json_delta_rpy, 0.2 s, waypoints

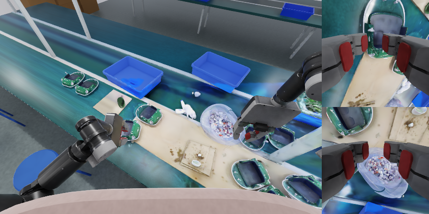R 369 -399 191, 0 1 -100, 26 97 0, 39. L 447 196 69, 37 -4 -93, 92 -13 38, 39. Base. Camera 77 1 808, 61 -2 -79, -1 -100 1

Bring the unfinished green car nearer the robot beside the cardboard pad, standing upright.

{"right": {"position": {"x": -0.4, "y": 1.1, "z": 0.8}, "rotation": {"roll": 0.1, "pitch": 0.0, "yaw": 0.3}}, "left": {"position": {"x": -2.0, "y": 0.0, "z": -4.0}, "rotation": {"roll": 0.3, "pitch": -0.1, "yaw": 0.0}, "grip": 0.36}, "base": {"forward": -0.1, "left": -0.1, "turn_left": 0.0}}
